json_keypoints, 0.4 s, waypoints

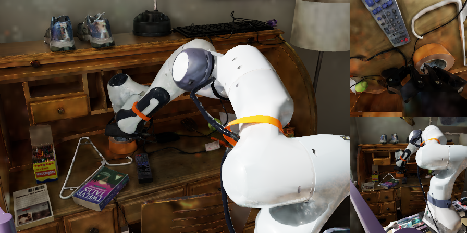R 806 -118 36, 28 -29 -92, 73 68 1, 23. Camera -272 450 715, 73 -53 -43, -58 -81 0
{"arm": {"points": [773.0, -83.0, 145.6, 790.2, -132.6, 35.5, 821.9, -103.2, 35.7]}}

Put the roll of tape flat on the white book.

{"arm": {"points": [745.6, -45.9, 196.0, 770.9, -87.7, 86.0, 785.7, -74.0, 86.0]}}
